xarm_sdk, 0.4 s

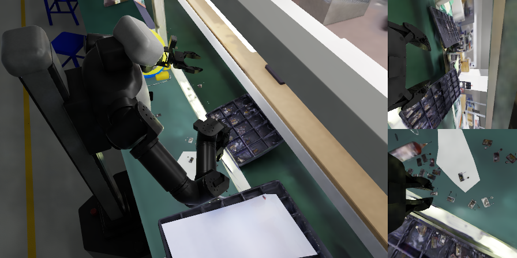R 351 -152 26, 1 0 -100, 89 46 1, 21. L 485 329 226, 92 -28 -26, -29 -96 -2, 92. Camera -16 -780 1175, 23 58 -78, 93 -37 0
right.set_servo_cartesian([351.5, -151.9, 26.1, 179.5, 0.4, 117.2])
right.set_gripper_position(197)
left.set_servo_cartesian([484.6, 328.9, 225.5, -174.7, -74.9, -22.2])
left.set_gripper_position(850)

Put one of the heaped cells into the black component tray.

right.set_servo_cartesian([350.9, -152.9, 17.2, 179.6, -0.1, 118.5])
right.set_gripper_position(193)
